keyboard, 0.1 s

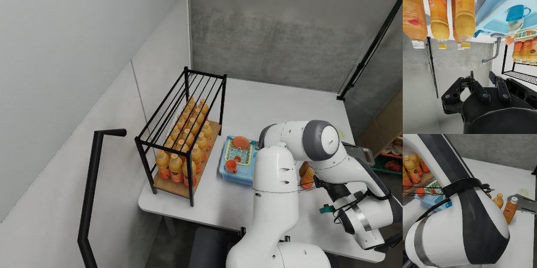R 534 863 552, -14 10 99, -99 0 -14, 51. Camera 1152, 0 76 65, 100 0 0

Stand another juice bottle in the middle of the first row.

> a21 r2 w23 q4
